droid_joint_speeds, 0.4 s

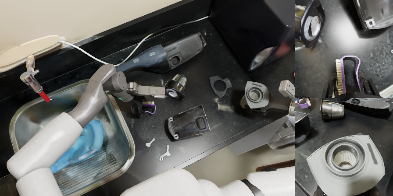R joints 42 113 -101 -90 78 -39 51, 249 -479 84, 66 57 -50, 66 -76 0, 50. L joints -86 9 98 -70 -32 27 -65, 408 -99 48, -17 -35 -92, -89 45 -1, 45. Camera 112 21 997, 32 -14 -94, -41 -91 0

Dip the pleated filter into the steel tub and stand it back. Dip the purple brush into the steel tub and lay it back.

[0.00, -0.16, -0.16, 0.19, 0.04, -0.15, -0.01, 0.89, 0.01, -0.03, 0.10, 0.04, -0.06, -0.05, 0.08, 1.00]
